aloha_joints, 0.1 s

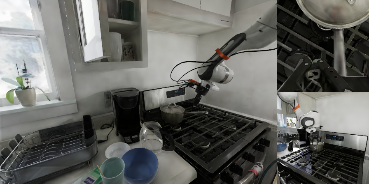R joints 24 -4 -32 -144 23 154 124, 520 -52 171, 27 17 -95, 48 -88 -2, 54. Camera 53 673 481, 85 -48 -23, -50 -86 -4
[0.420, -0.062, -0.562, -2.509, 0.407, 2.686, 2.165, 0.61]

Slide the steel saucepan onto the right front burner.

[0.447, 0.093, -0.551, -2.467, 0.609, 2.748, 2.008, 0.61]
